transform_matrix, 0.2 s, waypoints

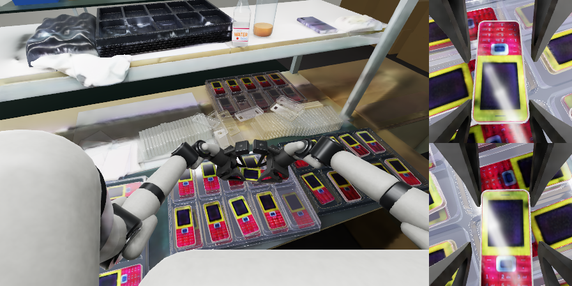R 500 -98 68, 6 57 -82, 99 -12 -1, 65. L 508 -39 57, -10 -76 -64, -99 13 -1, 54. Base. Camera 65 59 660, 70 0 -72, 0 -100 0
right matrix: 0.103 0.993 0.058 0.500 0.816 -0.118 0.566 -0.098 0.569 -0.011 -0.822 0.068; gripper: 0.065
left matrix: -0.091 -0.991 -0.100 0.508 -0.635 0.135 -0.761 -0.039 0.767 -0.005 -0.641 0.057; gripper: 0.054
base: 0.000 0.000 0.000

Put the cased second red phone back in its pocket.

right matrix: 0.102 0.993 0.058 0.500 0.817 -0.117 0.565 -0.098 0.568 -0.010 -0.823 0.068; gripper: 0.070
left matrix: -0.091 -0.991 -0.099 0.509 -0.634 0.134 -0.762 -0.040 0.768 -0.007 -0.640 0.057; gripper: 0.047
